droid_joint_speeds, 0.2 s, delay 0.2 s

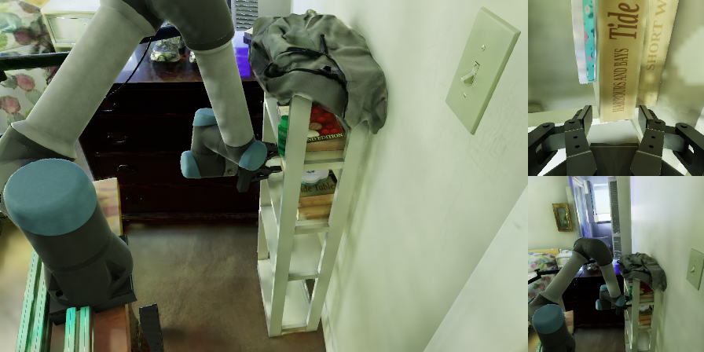R joints -150 -37 113 -60 116 280, 521 328 -121, 97 5 -25, -26 3 -97, 52. Camera 162 -500 600, 26 71 -66, 94 -35 0

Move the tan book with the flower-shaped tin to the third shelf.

[0.03, 0.17, 0.12, -0.73, 0.06, -0.18, 0.44]
